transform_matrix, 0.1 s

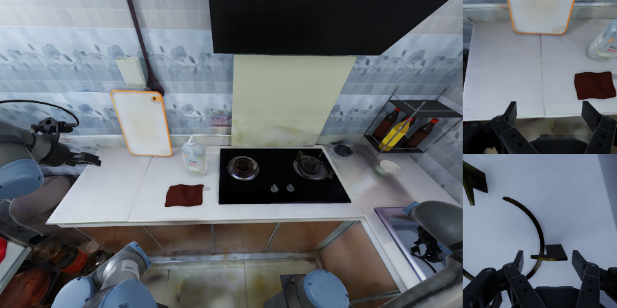R 181 -1098 49, 0 0 -100, 92 -40 0, 71. L 374 433 559, 47 -5 -88, -4 -100 3, 88. Camera -71 -68 1054, 70 -4 -71, -4 -100 2
right matrix: 0.398 0.917 -0.001 0.181 0.917 -0.398 0.002 -1.098 0.001 -0.002 -1.000 0.049; gripper: 0.071
left matrix: 0.882 -0.041 0.469 0.374 -0.022 -0.999 -0.045 0.433 0.471 0.030 -0.882 0.559; gripper: 0.088

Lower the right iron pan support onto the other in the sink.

right matrix: 0.398 0.917 -0.001 0.181 0.917 -0.398 0.003 -1.097 0.002 -0.002 -1.000 0.073
